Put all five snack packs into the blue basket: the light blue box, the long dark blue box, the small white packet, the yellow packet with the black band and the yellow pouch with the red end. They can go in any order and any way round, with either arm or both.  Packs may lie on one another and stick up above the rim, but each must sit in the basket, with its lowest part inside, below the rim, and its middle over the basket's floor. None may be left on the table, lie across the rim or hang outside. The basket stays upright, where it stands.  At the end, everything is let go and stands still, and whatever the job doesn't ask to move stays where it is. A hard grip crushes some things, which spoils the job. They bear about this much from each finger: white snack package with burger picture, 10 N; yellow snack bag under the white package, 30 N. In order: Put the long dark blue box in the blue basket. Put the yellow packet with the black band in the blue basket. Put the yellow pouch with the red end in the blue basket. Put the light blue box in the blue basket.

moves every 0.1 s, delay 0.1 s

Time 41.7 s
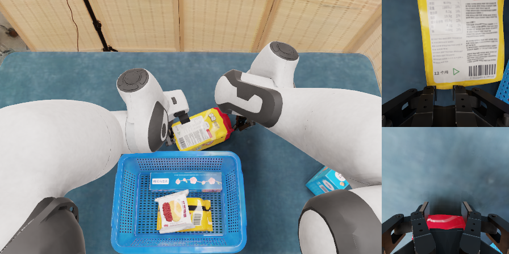C568 R532710338478597492536501407051e553578248 L483708326518598501531495405020e446566245

R494500498 L505500502
R494500498 L505500502
R494500498 L505500502
R494500498 L505500502
R494500498 L505500502
R494500498 L505500502
R494500498 L505500502
R494500498 L505500502
R494500498 L505500502
R494494500 L505495504
R494489502 L505489506
R493472504 L505472509
R493460505 L506458509
R494447502 L506445506
R494443498 L506441502
R492449487498501501500 L503448493500501500500
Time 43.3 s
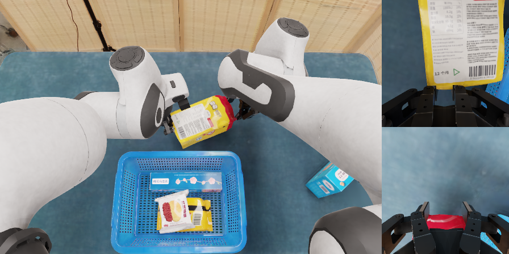C568 R532689340478597493536501407051e553571240 L483687328518598501531495405020e443559236

R489456479 L500455487500502500500
R485474461499504501500 L496472473500505500500
R483484450500507501500 L493482465501507500500
R481495439500508501500 L491494456501508499500
R480499438501508501500 L491497455501508499500
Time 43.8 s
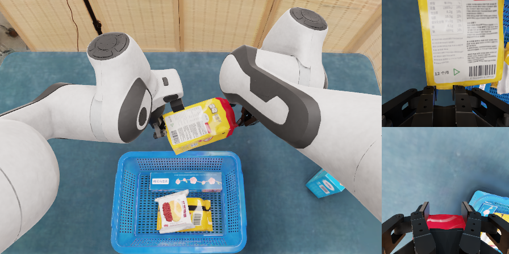C568 R528675321478597493527499404051e552558222 L478674314518598499522495403020e436552218

R480501437501508502500 L491499454500508499500
R480500437501508501500 L492499455500508499500
R480500437500508501500 L492499455501508499500
R479502438500508501500 L492501454501508499500
R479505439501508501500 L493503455501508499500
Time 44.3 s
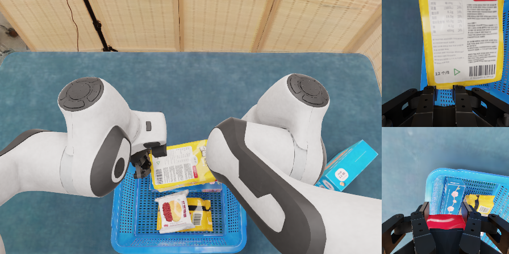C568 R521676289477597496512499401051e549550196 L471675290518598496507495400020e429549199

R480506441501508501500 L493504456501509499500
R482505451501507501500 L495504464501507499500
R484504460501505501500 L497504470500505500500
R487502476500503501500 L501502482500503500500
R489501484500502501500 L503501489500503500500
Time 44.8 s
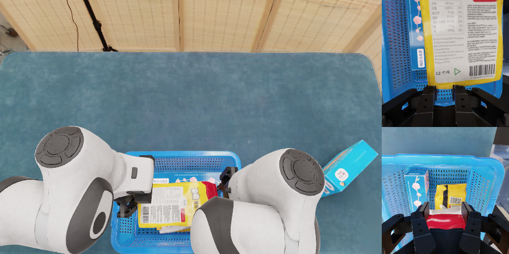C568 R516679266477597500501500400051e549549176 L466678272517598494496495400020e423550184

R491499495 L504498497
R492498498 L505498499
R493497501 L506497500
R493497501 L506497500
R493498501 L506497500
R493498500 L506498500
R493498500 L506498500
R493498500 L506498500
R493498501 L506498500
R493498501 L506498500
R493498501 L506498500
R493498501 L506498500
R493498501 L506498500
R492505501 L505504501
R492512502 L505511501
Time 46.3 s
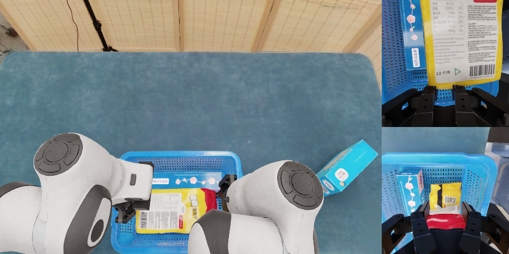C568 R515680264477597500500500400051e548549175 L465678271517598494494495400020e423550184

R492521502 L505520501
R493524502 L506523501
R493517502 L506517501
R493510502 L506510501
R496502502 L503502501
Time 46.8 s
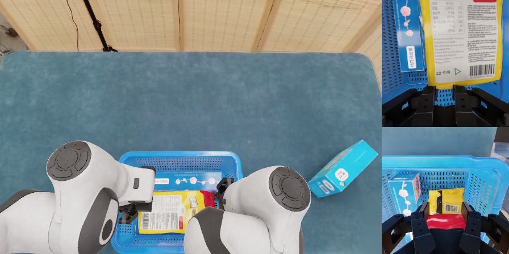C568 R515690265477597500499500400051e548548184 L465688271517598494495495400020e426548192

R500500501 L500500501
R504499501 L496499501
R507499501 L493499500
R505499500 L494499500
R502499500 L497499499
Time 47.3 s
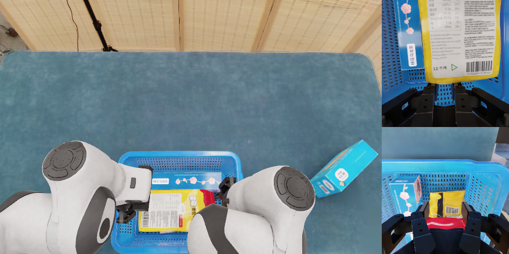C568 R517690265476597500500500400051e548548184 L463688271518598495494495400020e425549192

hold
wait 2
R502490501 L498490500
R504480501 L495481500
R519467504500497499500 L485465509500499501512
R532464507500495498500 L476458516501499503512
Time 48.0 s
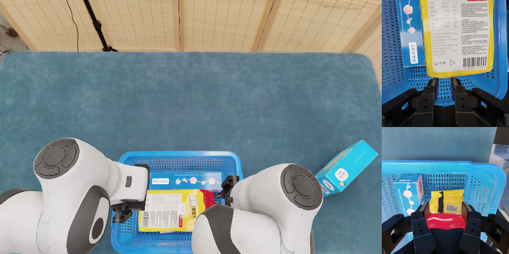C568 R519683265476597500502501400051e549548180 L461681272517598495495496400023e424549188

R552476515500491497506 L466463533502499507535
R561491520500487496506 L461474542502499509527
R566501523499486495509 L463485545502500510540
R565500524500486495500 L466486542501500509538
R563496523501486495509 L478488527501500506536
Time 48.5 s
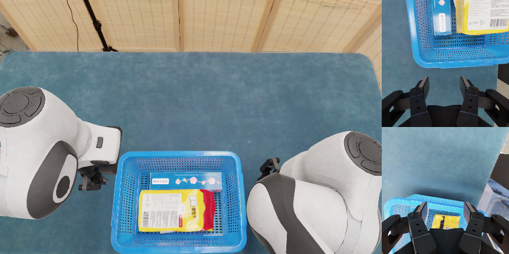C568 R550676275485599497523500403061e551549179 L443667292504600500496500400057e425549186

R564497521501486495505 L485492517501500503528
R564498522501486496509 L495499506500501501519
R564498524501486496500 L498501502500500501511
R565498523502486496507
R564499523502486495500
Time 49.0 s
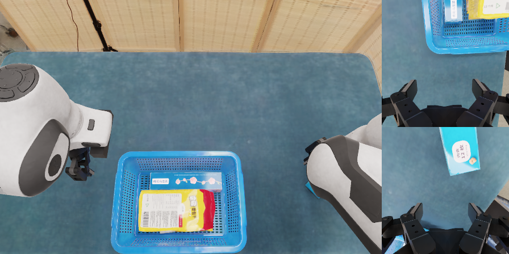C568 R584674286494600497548500412071e557549192 L439665296500600500496500400085e426549190

R559499522502487496508
R555499520502488497500
R538499515502492498505
R524499509501495499500
R507501504
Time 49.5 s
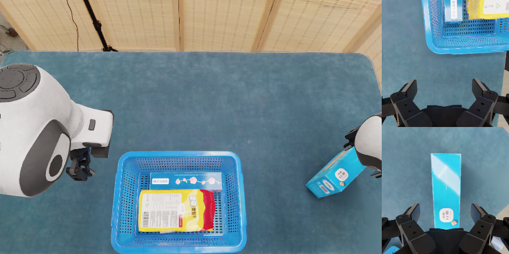C568 R607674294499600500563500422080e562551202 L439665296500600500496500400085e426549190

R502501502
hold
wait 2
R500509500
R500517500501501500500
R501531500
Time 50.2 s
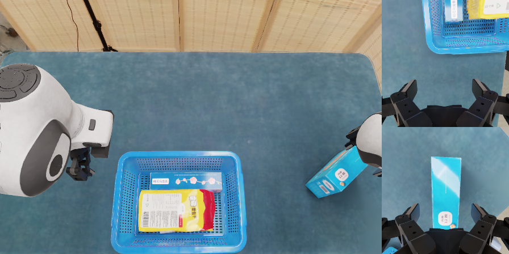C568 R608676294499600500563500422080e563552205 L439665296500600500496500400085e426549190

R501537500
R500531501
R500520502
R500507501500500500460
R500504501500500500460
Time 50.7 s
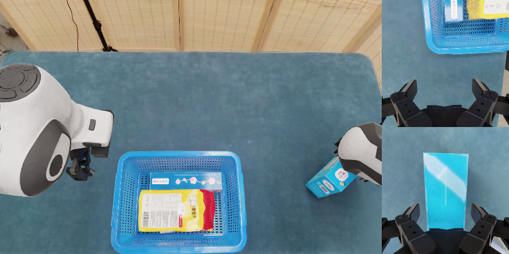C568 R608689294499600500562500422077e565554213 L439665296500600500496500400085e426549190

R500503501500500500460
R500501501500500500460
R500500501500500500460
R500500501500500500460
R500501501501500500460
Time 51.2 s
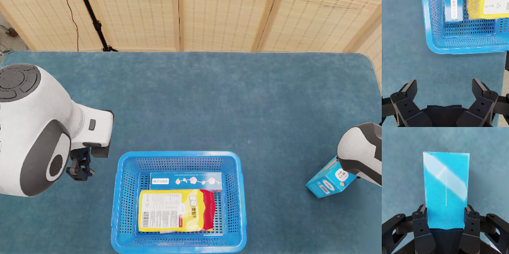C568 R608689294499600500562500422047e565554213 L439665296500600500496500400085e426549190

R500501501501500500460
R500501501501500500460
R500501501500500500460
hold
R499491501
R499481501
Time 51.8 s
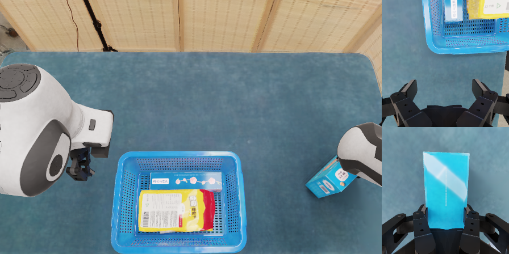C568 R608689294499600500563501422046e564553210 L439665296500600500496500400085e426549190

R485460499500503500490
R471446496500505500490
R457441495499506500490
R454445494499508500490
R455449494499508499490
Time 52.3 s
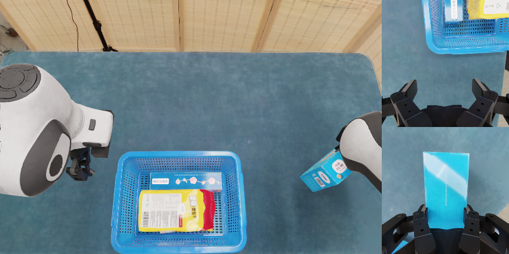C568 R593666294499600501555501417046e558549195 L439665296500600500496500400085e426549190

R454448494499508499490
R448454493499509500490
R445461495499510500490
R439475495499510500490
R435484494499511499490
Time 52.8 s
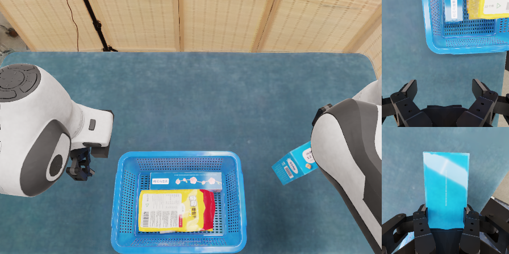C568 R565645293499600501541501409046e552548180 L439665296500600500496500400085e426549190

R434493494499512500490
R434497494499512500490
R435498494499512500490
R435497495500511499490
R434497496500511499490
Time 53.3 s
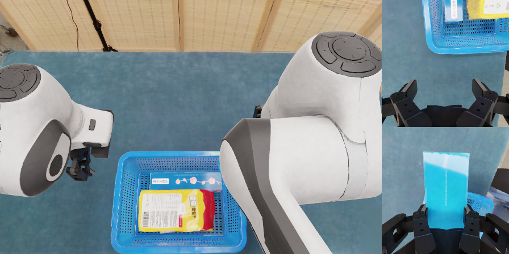C568 R529644291499600501521501402046e548549178 L439665296500600500496500400085e426549190

R434498497500512499490
R436501498499512500490
R437503498500511500490
R456519498500508500490
R471532498500505499490
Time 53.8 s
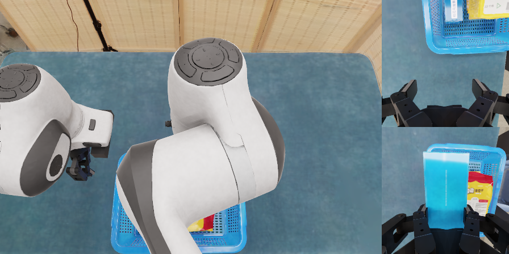C568 R496647289499600501503501400046e544549185 L439665296500600500496500400085e426549190

R493533500499503499490
R499522502
R503504501
R503499499
R502497499
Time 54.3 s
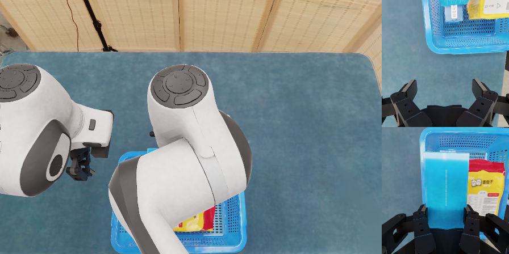C568 R493658289499600500501500400046e543549192 L439665296500600500496500400085e426549190

R502497499
R502497499
R502497499
R502498499
hold
hold
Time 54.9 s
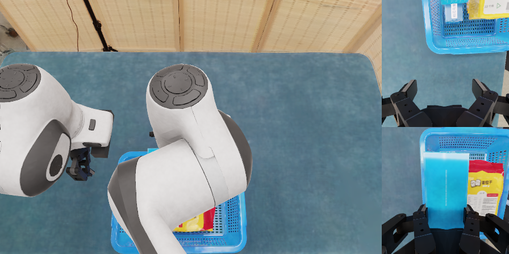C568 R493657289500600500500500400046e543549192 L439665296500600500496500400085e426549190

hold
R500508500
R500516499
R499532500
R499542501
R499535502
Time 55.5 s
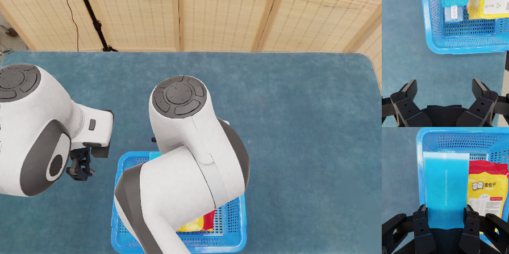C568 R494668288500600500500500400046e543550195 L439665296500600500496500400085e426549190

R499522502
R499506502
R499504500
R499504500501500500524
R499503501501500500524
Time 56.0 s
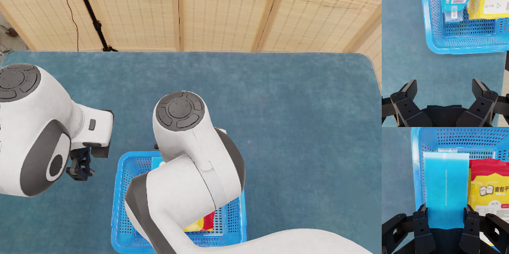C568 R494674289500600500500500400046e543550201 L439665296500600500496500400085e426549190

R499501500500500500524
R499501500500500500518
R500501499500500500510
hold
hold
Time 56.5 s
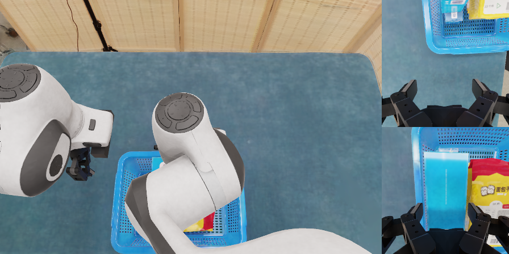C568 R494674289500600501500501400070e543550200 L439665296500600500496500400085e426549190

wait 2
R500492500
R500483500
R505467496
R510458492
R527460479499500500508
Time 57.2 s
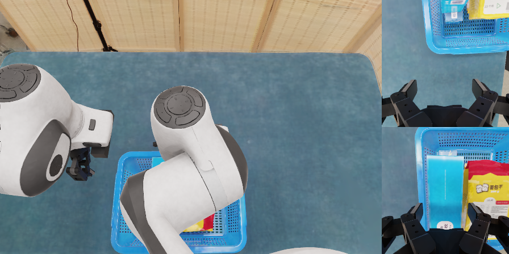C568 R495664288500600501500501400070e544550191 L439665296500600500496500400085e426549190

R540468470499500500508
R545477466499499501511
R539479470500499501505
R525485480500500501506
R516491487
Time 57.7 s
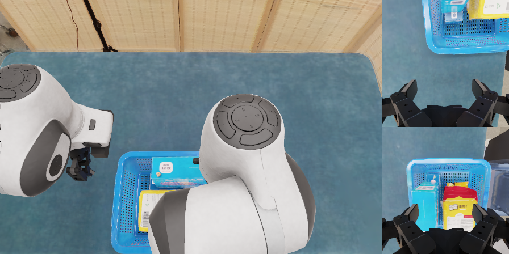C568 R515650274501600501500501400084e546550167 L439665296500600500496500400085e426549190

R504497494
R500499498
hold
hold
hold
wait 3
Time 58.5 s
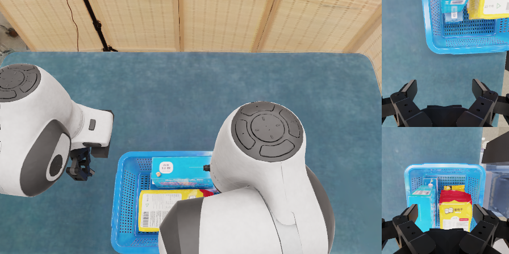C568 R516650273500600501500501400085e547551163 L439665296500600500496500400085e426549190

hold
hold
hold
hold
hold
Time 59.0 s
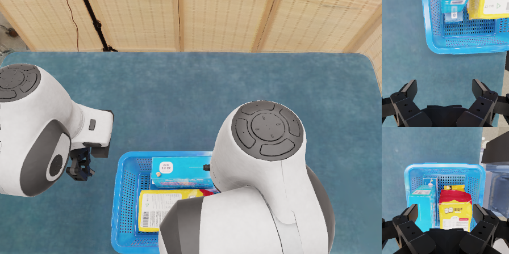C568 R516650273500600501500501400085e547551163 L439665296500600500496500400085e426549190

hold
hold
hold
hold
hold
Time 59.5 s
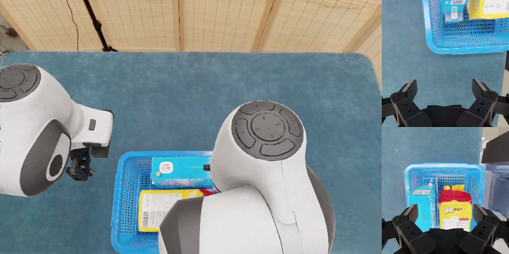C568 R516650273500600501500501400085e547551163 L439665296500600500496500400085e426549190

done
